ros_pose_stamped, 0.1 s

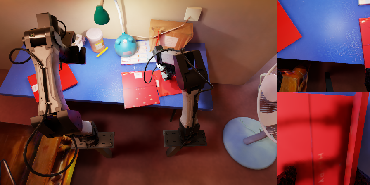R 369 -225 30, 15 -53 -83, 12 -83 55, 64. L 274 271 309, 43 -2 -90, -1 -100 2, 94. Camera -197 2 884, 47 -1 -88, -2 -100 0
right_pose: {position: {x: 0.3685, y: -0.2252, z: 0.0299}, orientation: {x: 0.954, y: 0.080, z: 0.054, w: 0.284}}
right_gripper: {position: 0.0645}
left_pose: {position: {x: 0.2735, y: 0.2710, z: 0.3092}, orientation: {x: 0.975, y: -0.003, z: 0.222, w: 0.011}}
left_gripper: {position: 0.0940}

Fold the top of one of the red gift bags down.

right_pose: {position: {x: 0.3534, y: -0.2162, z: -0.0052}, orientation: {x: 0.978, y: 0.075, z: 0.021, w: 0.195}}
right_gripper: {position: 0.0526}
left_pose: {position: {x: 0.2735, y: 0.2709, z: 0.3093}, orientation: {x: 0.975, y: -0.003, z: 0.222, w: 0.011}}
